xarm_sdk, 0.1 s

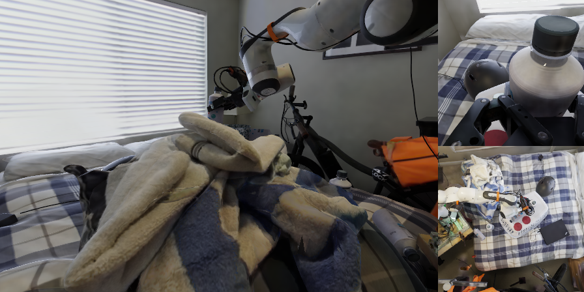R 770 -503 388, 89 -17 -42, -26 -96 -14, 65. Camera 439 432 479, 30 -92 -24, -95 -31 1
arm.set_servo_cartesian([770.2, -502.8, 387.7, -161.4, -63.4, -31.7])
arm.set_gripper_position(628)

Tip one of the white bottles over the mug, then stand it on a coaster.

arm.set_servo_cartesian([747.6, -453.1, 423.9, -116.7, -48.8, -74.1])
arm.set_gripper_position(243)
